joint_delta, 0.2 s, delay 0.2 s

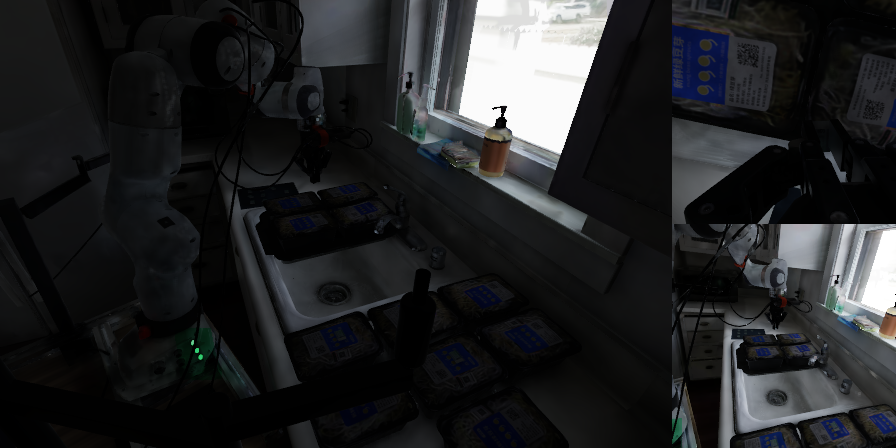R joints 9 14 15 -113 -8 126 -57, 554 229 157, 2 -4 -100, -100 6 -2, 16. Camera -92 -675 673, 54 66 -53, 78 -63 0

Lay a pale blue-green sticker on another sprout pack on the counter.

R449408475418544505408484
